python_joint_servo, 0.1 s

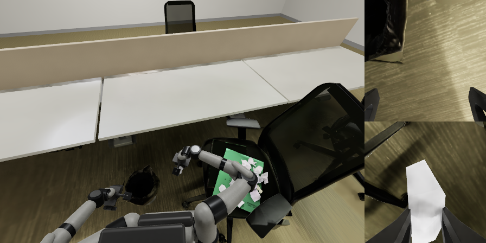R joints -67 53 -64 -119 -16 -10 -83, 383 -70 490, 0 2 -100, 41 91 2, 28. L joints -84 111 -100 -133 -11 6 -61, 204 328 447, -1 -2 -100, -99 14 1, 89. Camera -117 -48 1466, 68 -4 -73, -6 -100 0
right.servo_j([-1.175, 0.922, -1.114, -2.073, -0.276, -0.178, -1.441])
right.gripper.move(0.028)
left.servo_j([-1.465, 1.930, -1.753, -2.323, -0.196, 0.104, -1.061])
left.gripper.move(0.089)

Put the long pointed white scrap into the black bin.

right.servo_j([-1.161, 0.814, -1.131, -2.064, -0.331, -0.072, -1.405])
right.gripper.move(0.000)
left.servo_j([-1.482, 1.998, -1.749, -2.288, -0.223, -0.001, -1.077])
